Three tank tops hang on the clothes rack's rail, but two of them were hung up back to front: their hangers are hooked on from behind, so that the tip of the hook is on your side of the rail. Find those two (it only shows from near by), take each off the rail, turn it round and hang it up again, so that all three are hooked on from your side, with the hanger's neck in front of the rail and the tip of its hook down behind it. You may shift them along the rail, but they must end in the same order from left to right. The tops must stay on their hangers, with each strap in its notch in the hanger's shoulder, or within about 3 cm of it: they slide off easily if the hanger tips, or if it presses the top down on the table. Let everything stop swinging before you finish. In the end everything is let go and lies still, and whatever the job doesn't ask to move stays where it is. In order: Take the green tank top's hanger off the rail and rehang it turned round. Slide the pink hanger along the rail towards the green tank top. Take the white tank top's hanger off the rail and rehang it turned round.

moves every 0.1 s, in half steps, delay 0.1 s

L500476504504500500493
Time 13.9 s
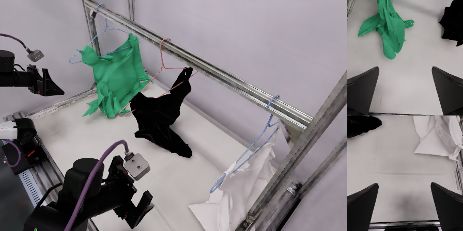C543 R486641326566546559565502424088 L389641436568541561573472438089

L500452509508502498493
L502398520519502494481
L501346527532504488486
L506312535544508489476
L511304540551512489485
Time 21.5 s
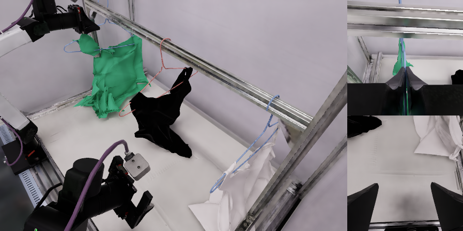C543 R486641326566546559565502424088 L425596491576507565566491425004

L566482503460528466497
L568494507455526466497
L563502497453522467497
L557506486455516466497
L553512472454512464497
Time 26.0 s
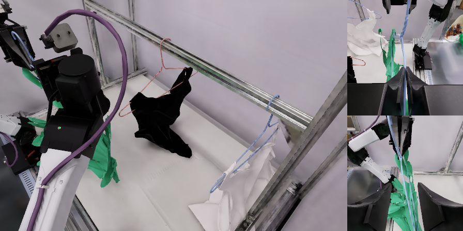C543 R430577367430490571571500570045 L405586388570496428428498430003

R504508502 L521504513
R503506501 L521506513
R503506501 L521510513
R503506501 L519510512496500505497
R501506502 L514510508496500505497
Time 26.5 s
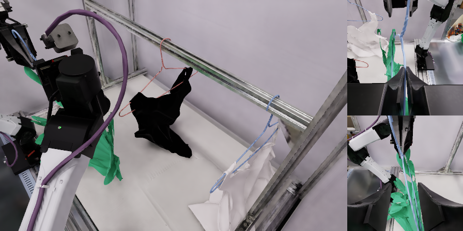C543 R430577367430491571571500570045 L407586389569496428428501430003

R501504502 L506508503
L500504500
hold
hold
hold
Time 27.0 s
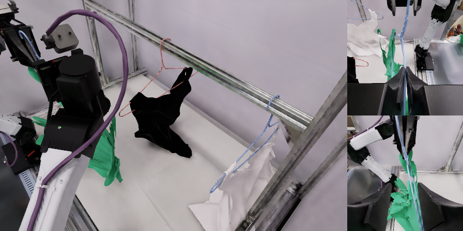C543 R430577367430491571571501570045 L408587390570496428428498430003

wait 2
R510502501
R521504500498502501500 L501500502498500501497
R539506496498504501500 L500500504494498501497
R555510492497506499500 L501498506491496500497
R565514486497506499494 L500496509488496500497
R568512477497504499494 L502490512486494499497
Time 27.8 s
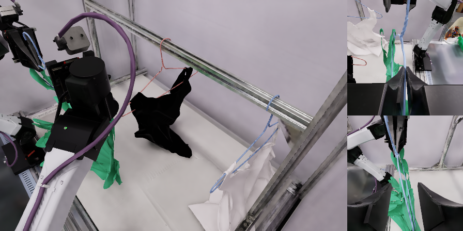C543 R438579369435493576576501565044 L409588390569495428428494431003

R564514470499502498492 L500484512486492496497
R557514467499500498500 L497482511486492496497
R548518468499500498494 L497480511485492497497
R543518466498500497500 L499482514482490497497
R538520466498500497495 L501482513482490497497
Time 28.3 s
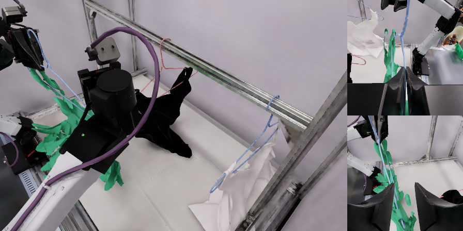C543 R454582366443494582582503557034 L409589392571490431430487430003

R536522466498502497500 L503482514482490497497
R526524469498500497495 L503480514482490497497
R519522473498500497500 L506480515482488497497
R510516478 L507480517482488497497
R505514481 L510480517484488496497
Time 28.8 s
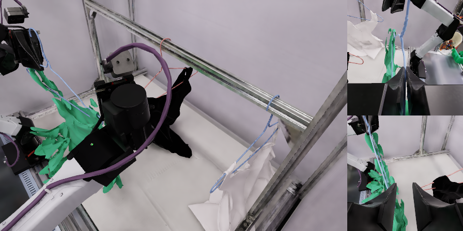C543 R462586361448496585585503552028 L409589393572487432431482430003

R499510487501494497500 L510480517485488495497
R495506491502494499500 L512480516486488496497
R493502492 L512480516488488495497
R494502494 L513480518488486495497
R494500494 L512482516489488497497
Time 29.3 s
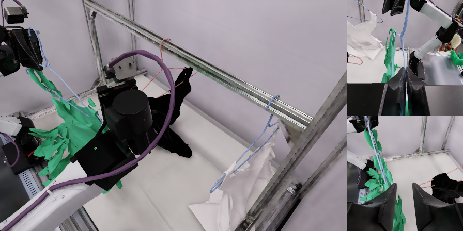C543 R463588360447496585585501553028 L408589393572485432431481430004

R494500494 L510484513491490496497
R497502495 L507490508493494500497
R498502497 L504494502
L500496500
hold
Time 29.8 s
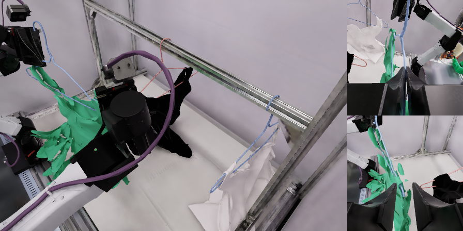C543 R462587359446496584584501555028 L410587395576481438435477428004

L495496496
L495496496505502497497
L495496496505502497497
L495496496505502497497
L495498496505502497497
L495498496
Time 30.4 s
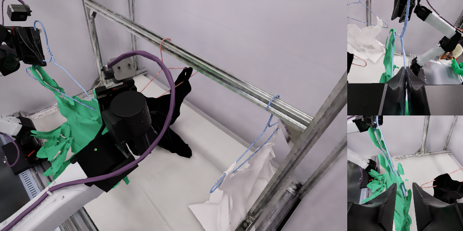C543 R462587359445496584584501555028 L410586395576480438435477428004

L498502497
L498502497
L499504498
L499504498
L499504498
L499504498
